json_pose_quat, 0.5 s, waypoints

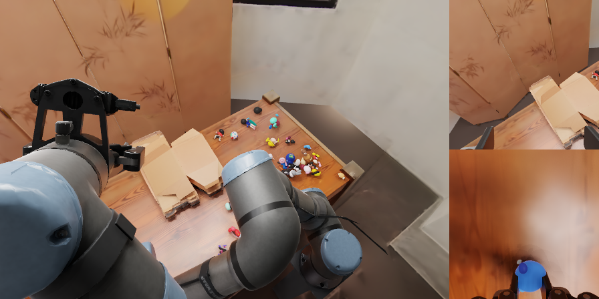R 302 329 26, 0 1 -100, 100 1 0, 25. L 351 152 664, 72 -14 -68, -42 -86 -28, 87. Camera 19 110 1033, 48 -30 -83, -53 -85 0
{"right": {"position": [0.302, 0.329, 0.026], "rotation": [0.003, -0.705, -0.709, -0.001], "gripper": 0.025}, "left": {"position": [0.351, 0.152, 0.664], "rotation": [0.040, -0.879, 0.258, -0.399], "gripper": 0.087}}

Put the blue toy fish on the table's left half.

{"right": {"position": [0.303, 0.328, 0.037], "rotation": [0.002, -0.705, -0.710, 0.000], "gripper": 0.045}}
